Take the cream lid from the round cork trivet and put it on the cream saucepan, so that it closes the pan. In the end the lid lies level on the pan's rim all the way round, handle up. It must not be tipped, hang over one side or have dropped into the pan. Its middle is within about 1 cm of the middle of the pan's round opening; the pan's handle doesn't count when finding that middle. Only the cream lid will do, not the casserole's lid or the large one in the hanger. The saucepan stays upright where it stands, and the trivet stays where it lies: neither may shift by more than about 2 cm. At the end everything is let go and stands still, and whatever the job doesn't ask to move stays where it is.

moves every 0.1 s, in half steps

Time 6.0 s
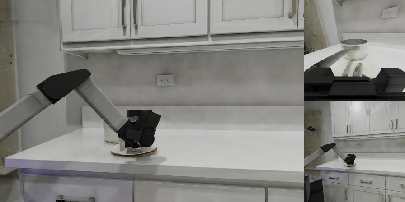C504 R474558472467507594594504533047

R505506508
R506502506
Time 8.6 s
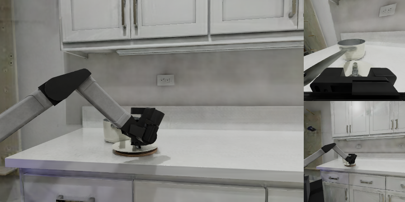C504 R477556475469509595595507530019

R541414509507502493490
R527434502506500494490
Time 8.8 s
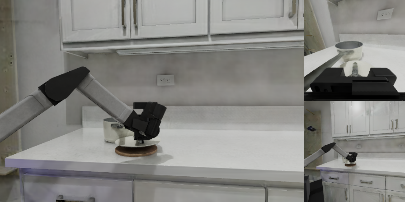C504 R480551476471509595596504529019

R514452497506498499490
R509464494
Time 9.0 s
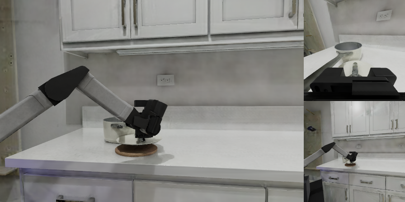C504 R481550477471509595596505529019

R506468494506496499490
R506464494505496496490
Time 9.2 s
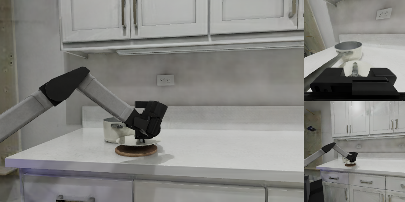C504 R481552476471510595595507529019

R509458494507496493490
R508456495508496491490
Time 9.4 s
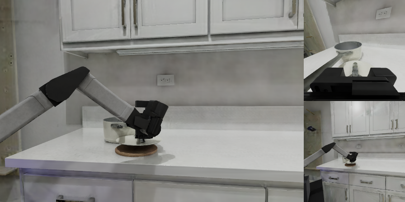C504 R481551476471510595596508529019

R505462496508496491490
R499468497507496493490
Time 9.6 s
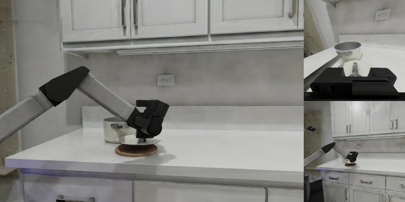C504 R482550475471509595596507528019

R497470501507496493490
R497472505507496493490
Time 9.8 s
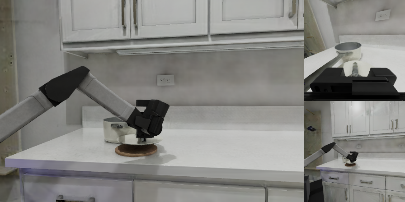C504 R482550475470508595595507529019

R498474503504498493490
R498480503503500495490
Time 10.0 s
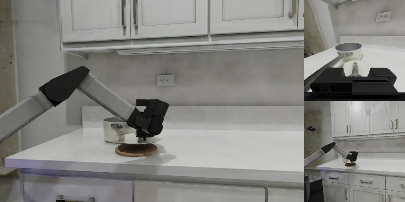C504 R482549475470508595595505530019

R498482503
R499484502
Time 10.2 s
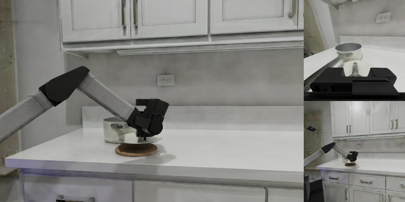C504 R482548475470507595595504530019

R497486501
R497492501
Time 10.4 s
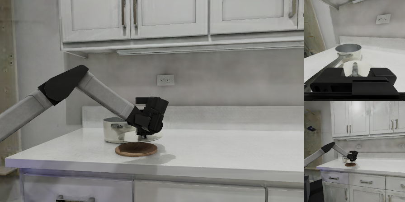C504 R482546476470507595595503530019

hold
R497510501
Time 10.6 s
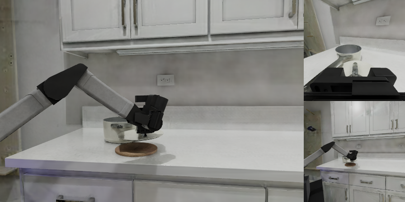C504 R482545476470507595595502530019

R498516499
R498516499
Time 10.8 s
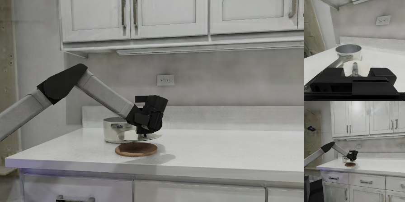C504 R482545475470507595595502530019

R501512498
R500510500
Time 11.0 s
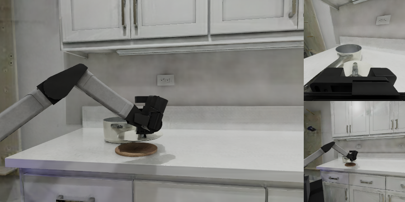C504 R482545475470507595595503530019

R502508501
R500508500
R503508499
R503508499
R511508497499504502490
R519508495499508502490
R535506493500514500490
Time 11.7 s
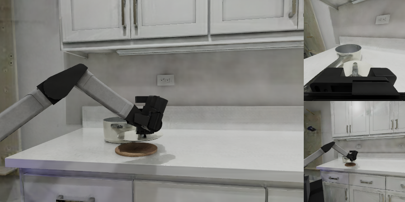C504 R482545475471507595596504529019

R549504493501520498490
R563490494501526498490
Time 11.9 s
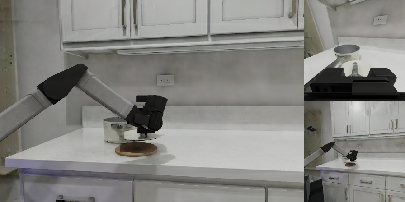C504 R485545476474507596597504525019

R573478496501532498490
R572454505501534498490
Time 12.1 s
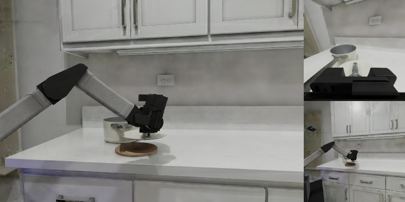C504 R489544475481508598598506519019

R570426515503534495490
R558396531505534491490
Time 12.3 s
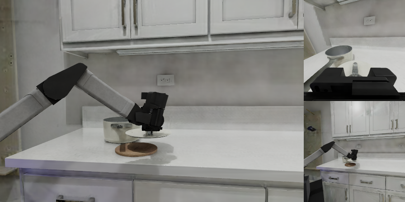C504 R493542476488509599599507511019

R545374542506534490490
R518362558506534490490
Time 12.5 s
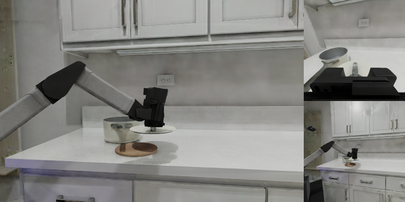C504 R497538477497509600600507502019

R488348580506532490490
R484370568506522490490
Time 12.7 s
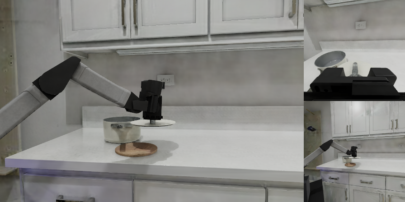C504 R496531483503509600600506496019

R471394567508518491490
R469420558507520493490
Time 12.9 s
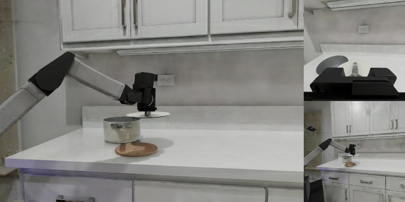C504 R491524489504508600600504496019

R469442554505524496490
R466460552505526496490
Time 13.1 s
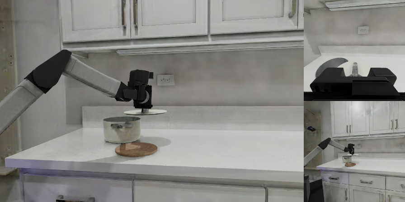C504 R488522493508509599600505492019

R459468555506524494490
R452468559508522491490
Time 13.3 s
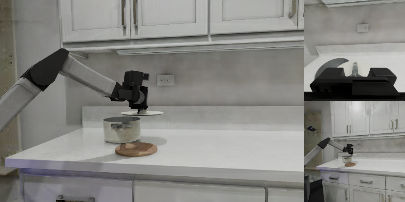C504 R483525497512512599599507487019

R449464560510520487490
R452456559514520485490
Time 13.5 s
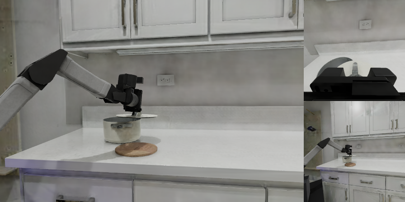C504 R477528502514514598599508485019

R455446557515520483490
R461440556518522483490
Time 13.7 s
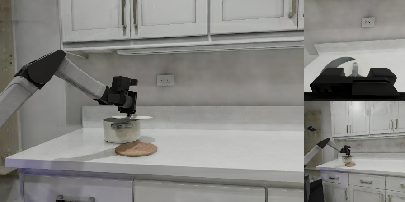C504 R471531507516516598598508483019

R462438554519522481490
R464438551519520481490
